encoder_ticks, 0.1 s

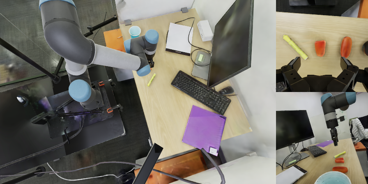R joints -182 -76 123 -136 -90 -181, 471 123 141, -1 1 -100, 0 100 1, 85. Camera 235 -334 1093, 9 26 -96, 94 -33 0
-17,1182,3447,500,1026,-15,85

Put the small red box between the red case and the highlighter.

-19,1179,3446,500,1027,-15,85
